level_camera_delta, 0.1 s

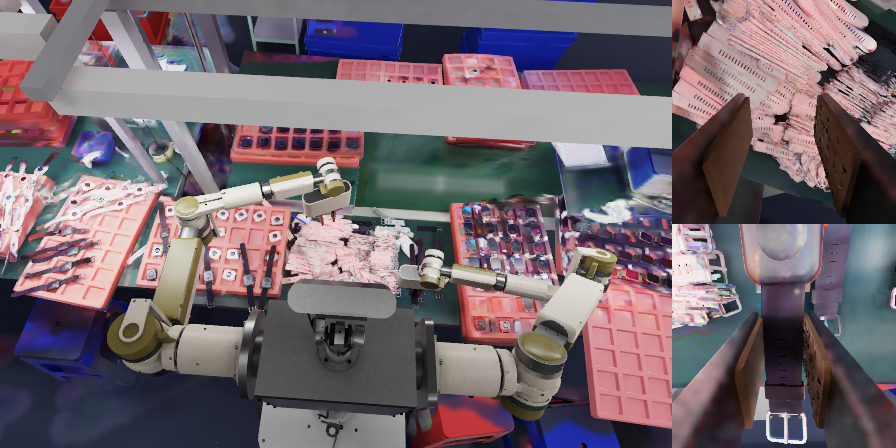R 283 1287 433, 0 100 0, 100 0 -9, 20. L -18 1151 639, 0 100 -1, 93 0 36, 34. Camera 1357, 1 88 47, 100 -1 0

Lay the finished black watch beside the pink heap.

R500500500500500500494 L426533504499504499499
